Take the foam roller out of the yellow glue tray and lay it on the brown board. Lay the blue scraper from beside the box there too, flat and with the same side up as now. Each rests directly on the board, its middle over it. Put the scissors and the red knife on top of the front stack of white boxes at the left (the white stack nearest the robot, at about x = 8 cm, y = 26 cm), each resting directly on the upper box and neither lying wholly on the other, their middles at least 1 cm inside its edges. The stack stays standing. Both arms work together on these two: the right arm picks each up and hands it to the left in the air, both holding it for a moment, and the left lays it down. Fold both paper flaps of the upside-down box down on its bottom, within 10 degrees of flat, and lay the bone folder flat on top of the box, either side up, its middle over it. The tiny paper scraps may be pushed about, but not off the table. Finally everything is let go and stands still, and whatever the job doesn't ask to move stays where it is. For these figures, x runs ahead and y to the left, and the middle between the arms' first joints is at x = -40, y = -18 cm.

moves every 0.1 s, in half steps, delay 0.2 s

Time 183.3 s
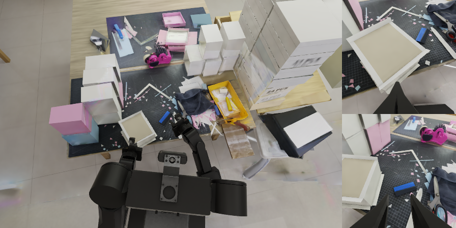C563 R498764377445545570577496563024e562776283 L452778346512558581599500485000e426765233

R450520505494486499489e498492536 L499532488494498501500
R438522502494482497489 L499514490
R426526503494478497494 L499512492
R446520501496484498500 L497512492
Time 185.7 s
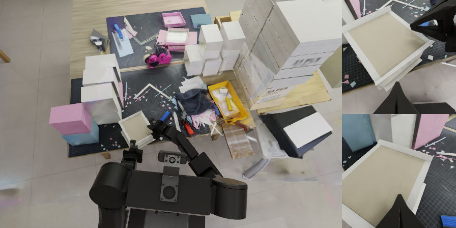C563 R464787376424548543550500587000e558771303 L452784345511560579599500486000e426764232

R506512501
R504510502
R504506502
hold
hold
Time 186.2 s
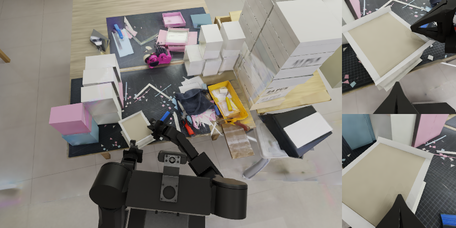C563 R465788376424549543550500587000e558771303 L452784345511560579599500486000e426764232

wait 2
R502504502 L502510498500502500500
R504510504498502500500 L503522494
R504516504 L499534494
R502514502 L498540496
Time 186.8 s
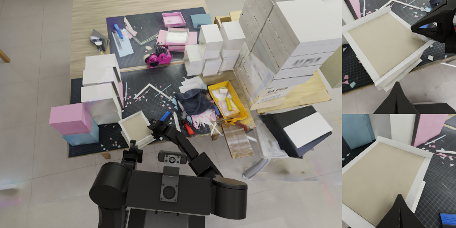C563 R465789376425549544550500587000e558771303 L453786345511559580599500486000e426764231

R502514500 L496536500
R502516500 L496528502
R500518498 L495516507
R500520498e509496507 L493508509
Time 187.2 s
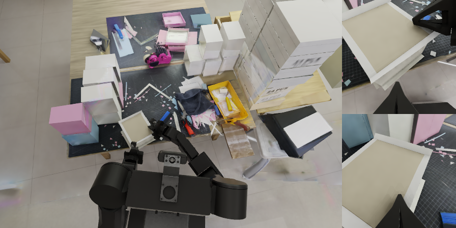C563 R465791377425549544551500586000e558770303 L452792344511561579599500486000e426764231

R502522496e509496507 L491502513
R503524494 L488496517
R506524495 L488492521
R506522495 L488488521
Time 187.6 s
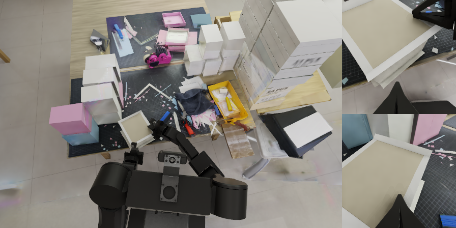C563 R465791378424547545550499586000e559770304 L452794345512561578599500486000e426765232

R505524493 L484484522
R505524493 L480482522
R505524493 L478478522
R506522495 L480476524
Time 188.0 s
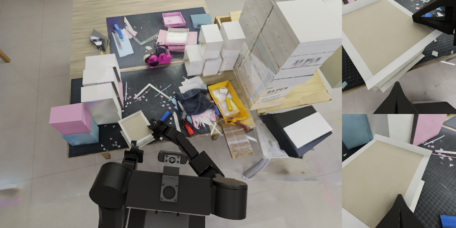C563 R465791378424547545550499586000e559770304 L452793347512562578599499485000e426766234

R506522495 L478476526
R506522495e509496505 L479476528
R506522495e511496505 L477480528
R507522493 L475484533
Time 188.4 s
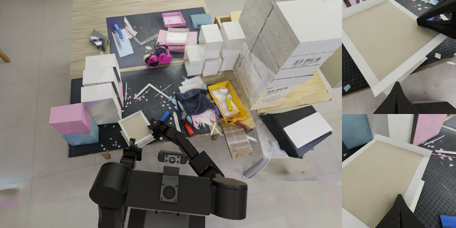C563 R465791378424547545551500586000e559770305 L450792349512563577599499485000e424767237

R507522491 L479490528
R507520491 L480496526
R505520491 L482506518
R505520491 L483512516
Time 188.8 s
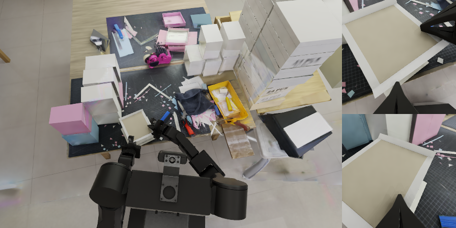C563 R465791379424547546551499586000e560769306 L449791352513561578599499485000e423767239

R505520489 L485510511
R505520489 L485506510
R505520489 L485488510
R505520489 L485472510
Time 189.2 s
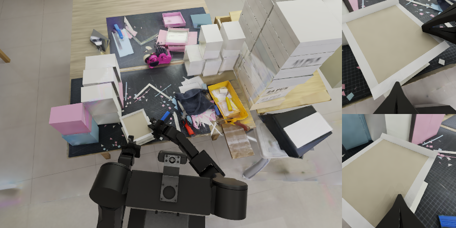C563 R465791379425547546551499586000e560769306 L448792353513561579599499485000e422768240

R503520490 L478458522492500503500
R505520489 L471450535486500503500
R505520489 L473440571488498505500
R503520490 L478446588486498505500
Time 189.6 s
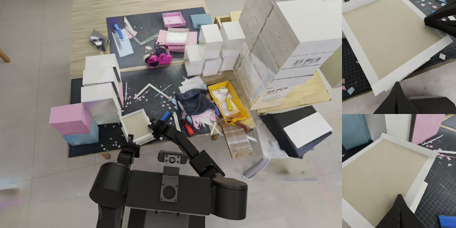C563 R465791379425547546551499586000e560769306 L447791353513571569599498484000e421770247

R505520489e510498503 L487460576492500503500
R505520489e510496503 L491482569488498503500
R505520489 L492504565478498504500
R503520490 L500496580482500504500
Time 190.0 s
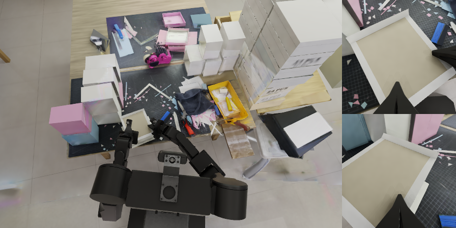C563 R465791379424547546552500586000e560769306 L444784366509578562599499487000e420774267

R503520490 L496488585482498504500
R503520490 L493498577478498504500
R503520490 L491498577480498506500e479478611
R503520490 L491498577480498506500e476470609
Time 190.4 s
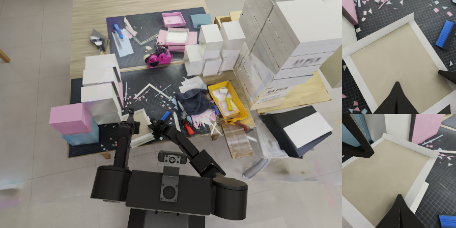C563 R465791379424547546552500586000e561768307 L446784381508587549599497488000e421774287

R503520490 L489500577479500508500
R503520490 L493498577478498504500
R503520490 L487496576479500508500e406398630
R503518490 L469498577477500516500
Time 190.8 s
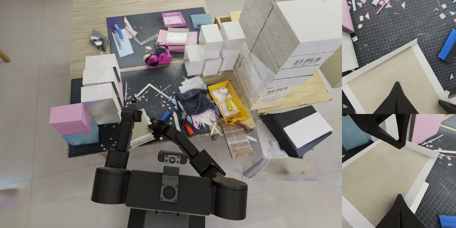C563 R465791379424547546552500586000e561768307 L450784395509593536599494490000e416766309

R503520490 L483500574479498508500
R503520490 L484522546488498505500
R503520490 L483550516494496503500e488478517
R503518490 L485560493494498501500e482486502
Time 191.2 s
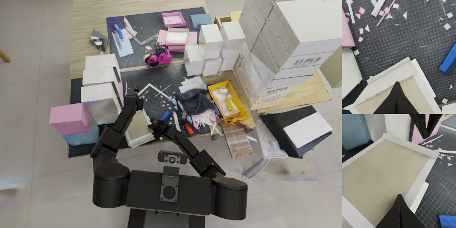C563 R465791379424547546552500586000e561768307 L447783409503597526599500490000e408752327

R503520490 L479548492495500507500
R503518490 L477526492496498502500
R503518490 L487518485
R505518489 L494508478e478486498
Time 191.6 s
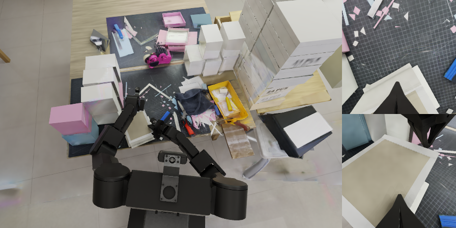C563 R465791379424547546552500586000e561768307 L448792409503597525599499490000e407750329

R505518489e510496503 L497502474e474482501
R503518490e510496503 L499500468494504505500
R505518493 L511494473
R507518493 L515492472
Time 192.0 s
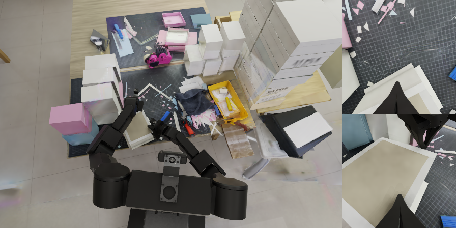C563 R464791378424547545551500586000e561768307 L446792407501597524600501493000e405748329

R507518493 L519496468e480484502
R508518495 L519502466e478480504
R508518495 L504496478
R508518495 L498494484
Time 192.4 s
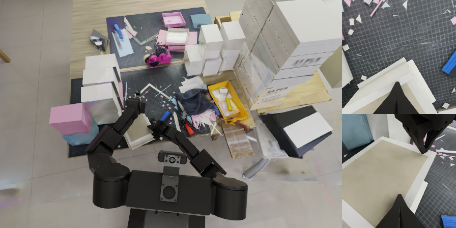C563 R464791378424547545551500586000e561768308 L451792402503597523600499490000e404747329

R508518497 L500496484
R508516497 L497500488e479476508
R508518497 L495506488e477472510
R508516497 L487510491
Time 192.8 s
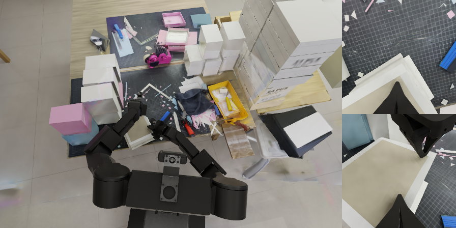C563 R464791378424547545551500586000e561768308 L453792400504597524600498492000e402746330

R508516497 L494508497
R508516497 L495508494
R508516497 L495508494e490490503
R508516497 L495492492e485478510
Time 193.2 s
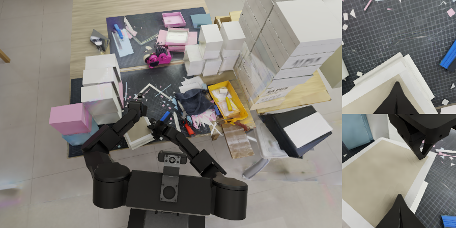C563 R464791378424547545551500586000e561768308 L453792399503597524600500490000e401743331

R508516497 L495474492
R508498497 L493458489506502499500
R508482497 L491444489518500498500
R508470497 L488430483526500497500e452468485
